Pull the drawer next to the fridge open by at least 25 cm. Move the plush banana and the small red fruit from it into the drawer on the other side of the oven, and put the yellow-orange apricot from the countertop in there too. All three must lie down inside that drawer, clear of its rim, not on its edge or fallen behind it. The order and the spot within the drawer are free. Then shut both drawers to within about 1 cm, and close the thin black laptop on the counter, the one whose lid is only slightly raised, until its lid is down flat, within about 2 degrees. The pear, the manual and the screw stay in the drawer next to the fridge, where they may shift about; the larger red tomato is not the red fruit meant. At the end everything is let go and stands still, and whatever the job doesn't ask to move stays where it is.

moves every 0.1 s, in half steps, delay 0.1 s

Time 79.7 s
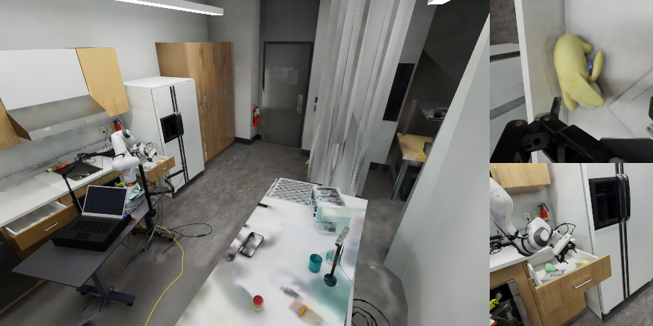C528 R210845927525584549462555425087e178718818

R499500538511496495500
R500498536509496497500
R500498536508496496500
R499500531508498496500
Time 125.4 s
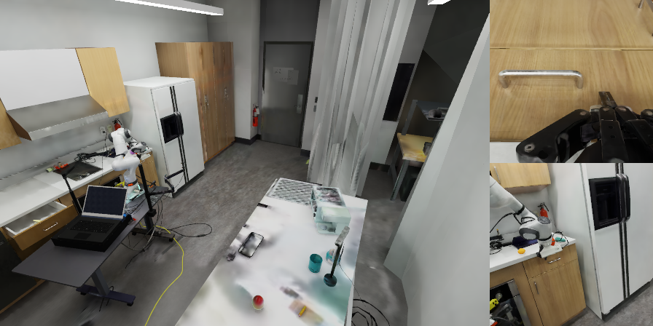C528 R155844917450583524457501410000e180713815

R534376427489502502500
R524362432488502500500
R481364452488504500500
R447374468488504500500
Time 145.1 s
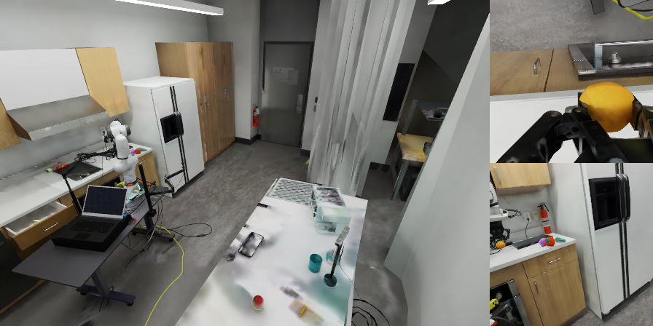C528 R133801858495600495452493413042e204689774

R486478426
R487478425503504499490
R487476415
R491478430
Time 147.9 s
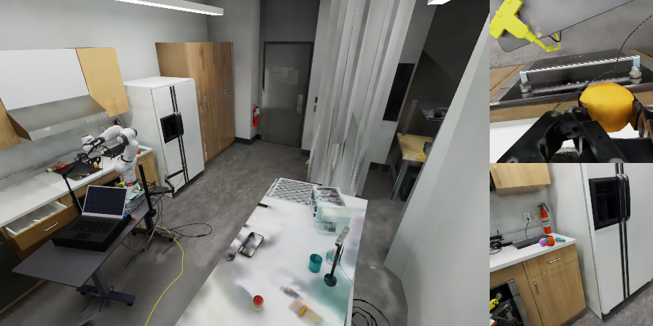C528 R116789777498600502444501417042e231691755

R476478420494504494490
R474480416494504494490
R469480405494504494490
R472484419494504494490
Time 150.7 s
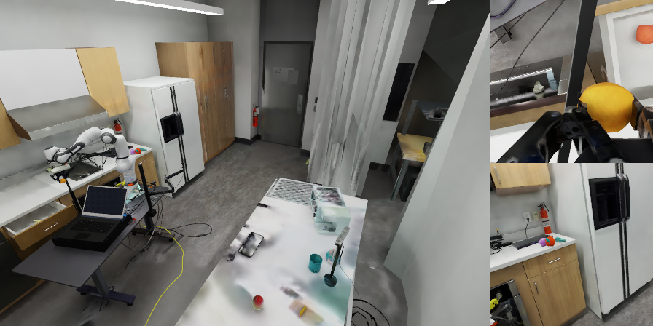C528 R079789705496600501438498422042e187691753

R421516434494502494490
R419516434494502494490
R413518428494502494490
R427516440496502492490
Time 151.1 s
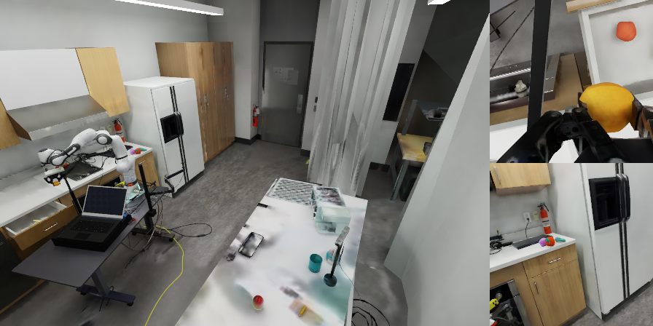C528 R069790697495600499438496422042e176694752

R428526443497504491490
R428536445497504491490
R421544441497504491490
R434538454497504491490
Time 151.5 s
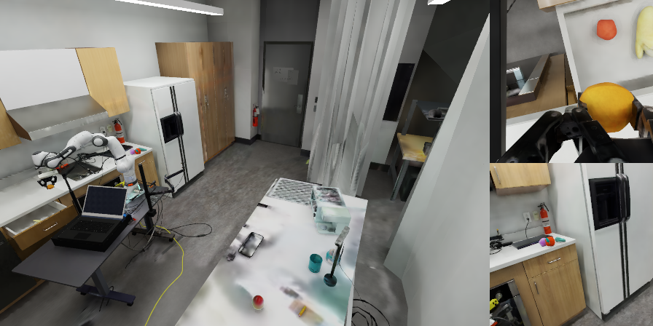C528 R061794688494600498438495422042e165700750

R440552460498504492490
R444566465497504493490
R445578464497504493490
R450566470497504493490
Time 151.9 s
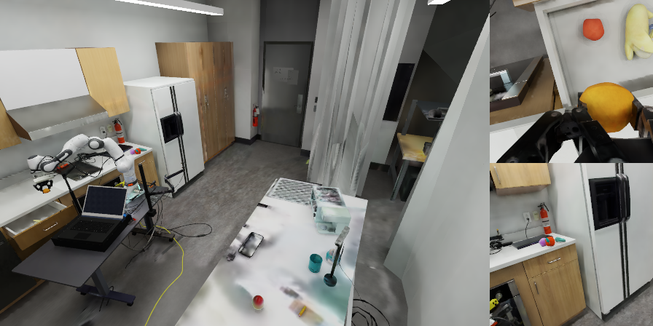C528 R055801682495600498437495423042e156707747

R454574475496504495490
R460582481
R463594483
R469578489
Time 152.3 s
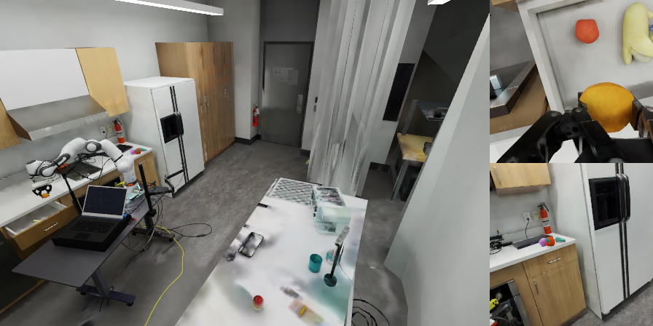C528 R051811678496600497437495423042e150713745

R472582488497504498490
R472586491
R474596492
R477582495
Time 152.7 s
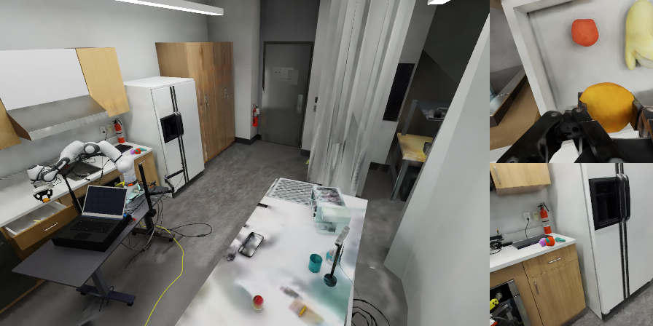C528 R050823676496600496436495423042e146718743

R479586496497504501490
R477590495
R479598496
R482584498
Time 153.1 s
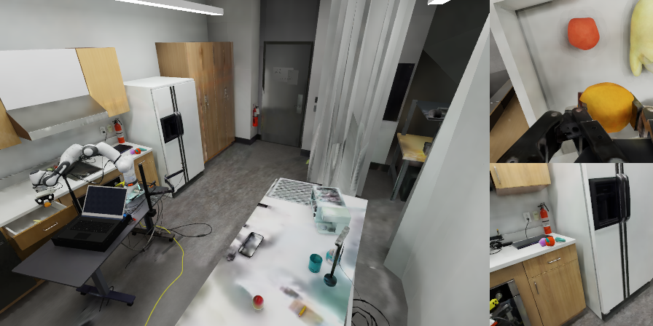C528 R049835675495600495436493423042e143723742

R482588498
R479590498
R477596499
R477584499
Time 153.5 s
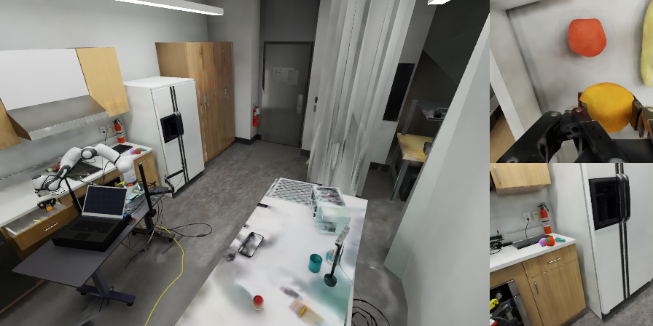C528 R049847675495600495436493423042e140728740

R475580498
R475570498
R474562500
R474554500
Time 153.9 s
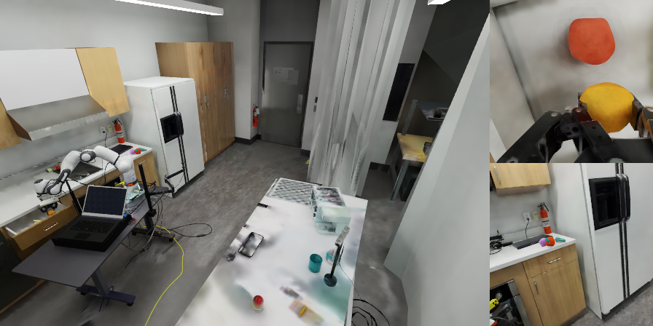C528 R049857674495600495436493423042e137734738

R476548501
R477538502
R477534502
R479534503
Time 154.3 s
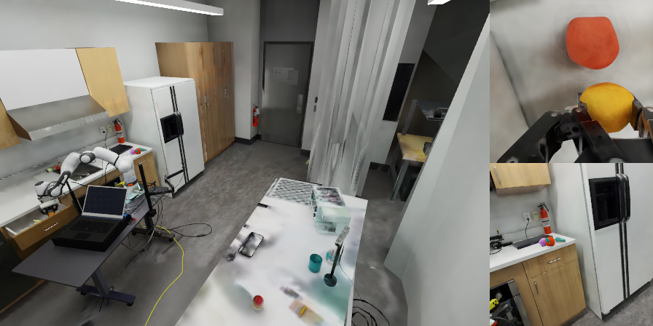C528 R048862673496600495436493423042e136738737

R479534503
R481536504
R481536504
R480530506
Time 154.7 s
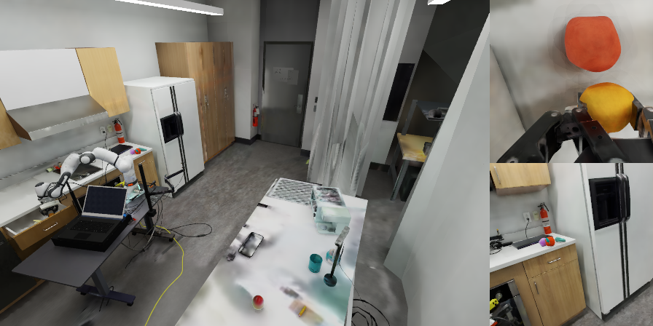C528 R048864673496600495436493423042e135740737

R480524506
R480518506
R480516506
R482516505
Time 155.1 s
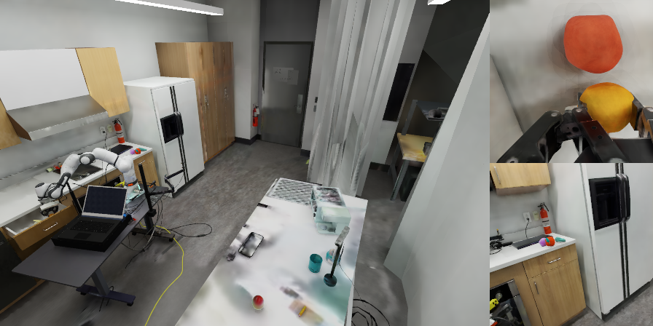C528 R048865673495600495436493423042e134741736

R485516505
R491512503
R496506502
hold
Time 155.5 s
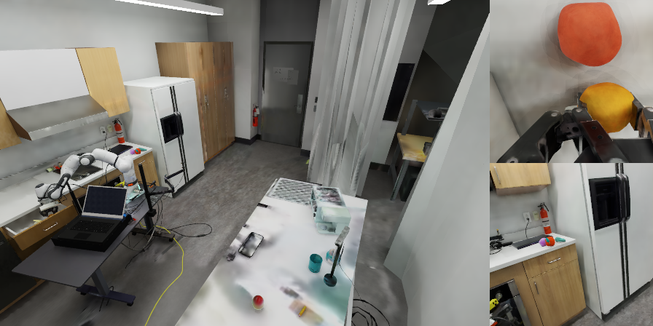C528 R045868674495600495435493424042e134743736

R504496501
R504496501
R506496502
R506498502
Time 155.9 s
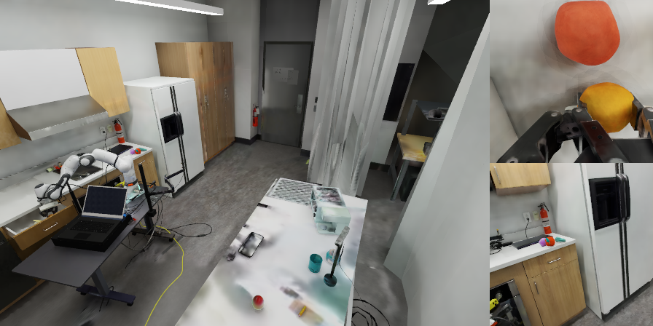C528 R045868674495600495435493424042e133744736

R503498502
R503498502
R503498502
R503498502
R503498502
R503498502498500499528
R503496502498500499528
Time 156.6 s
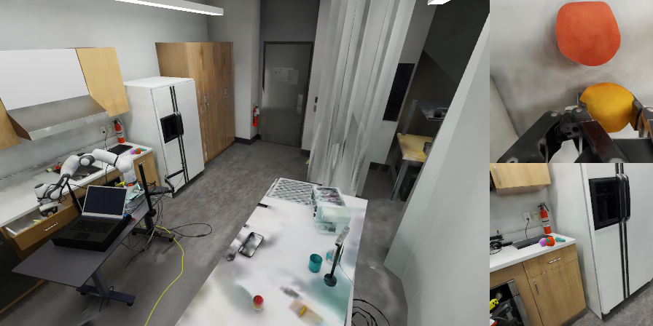C528 R045868674496600495435493424042e133744736

R503498502500500500528
R503498502500500500521
R503498502500500500513
R503496502
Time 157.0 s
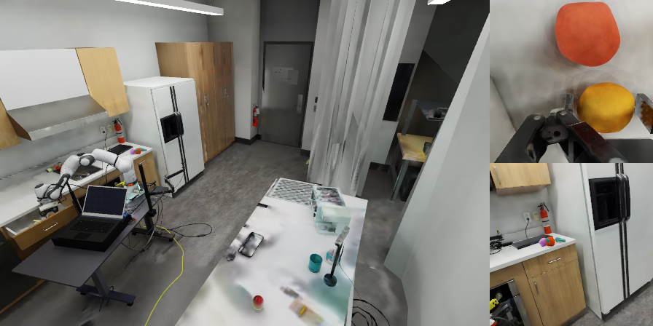C528 R045868674496600495435493425067e133744736

R503496502
R503498502
hold
hold
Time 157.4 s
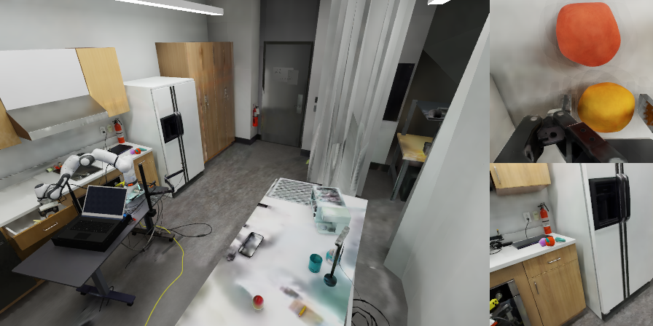C528 R046868674496600495435494425069e134744736

hold
hold
hold
hold
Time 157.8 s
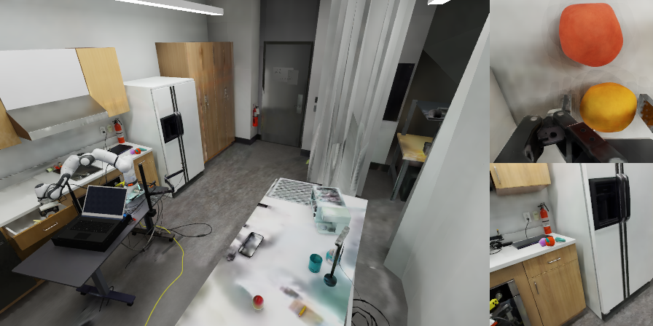C528 R046867674496600495435494425069e134743736

hold
R500470500
R502438501
R506400502
R512372503
R533364493504494498500
